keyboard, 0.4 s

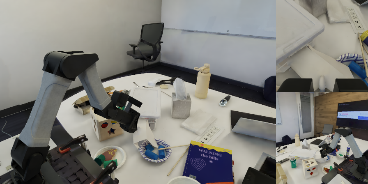R -27 559 690, 61 65 45, 62 -3 -78, 7. Camera 656, -1 45 90, 100 2 0

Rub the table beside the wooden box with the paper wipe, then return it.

> x7
